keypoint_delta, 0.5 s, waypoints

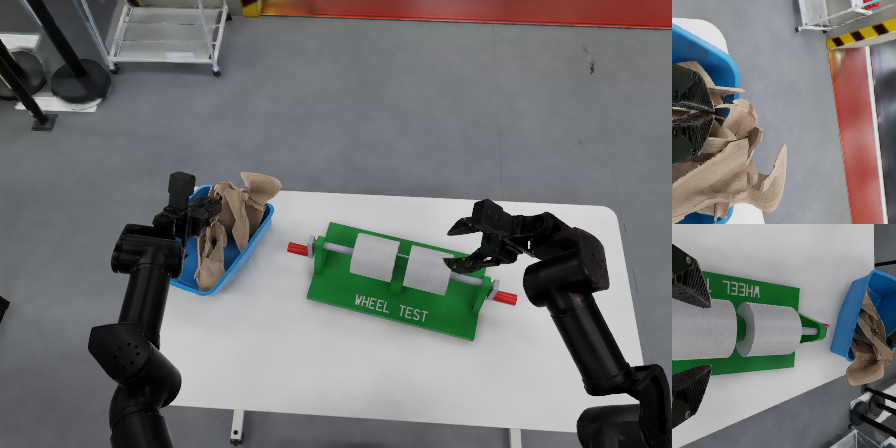R 215 1090 489, -60 76 25, 26 -11 96, 55. L -333 1224 680, 22 67 71, 95 1 -30, 3. Camera 1354, -2 89 45, 100 2 0

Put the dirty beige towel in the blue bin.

R500500500499501495501500504 L498502497506500499497500502
